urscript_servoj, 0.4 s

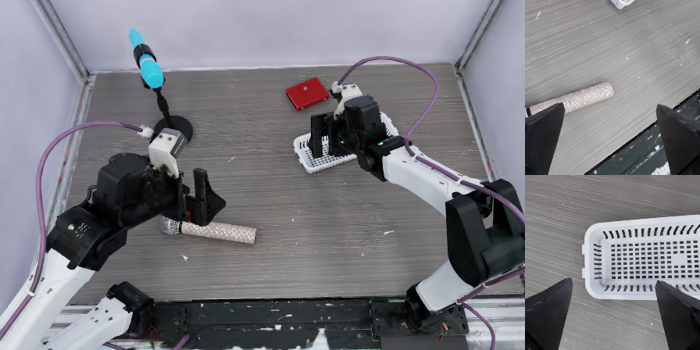R joints 22 91 57 -3 -2 10, 395 -127 126, 72 34 -60, 31 -94 -16, 76. L joints -32 43 53 -41 8 -18, 190 144 255, 64 -58 -51, -46 -82 34, 90. Camera -166 14 960, 49 2 -87, -1 -100 -2
servoj([0.3835, 1.5847, 0.9879, -0.0507, -0.0353, 0.1771]) # right
rq_move(39) # right
servoj([-0.5625, 0.7506, 0.9284, -0.7186, 0.1452, -0.3143]) # left
rq_move(0) # left

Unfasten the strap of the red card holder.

servoj([0.3223, 1.8114, 1.1877, 0.0181, -0.1014, 0.0577]) # right
rq_move(58) # right
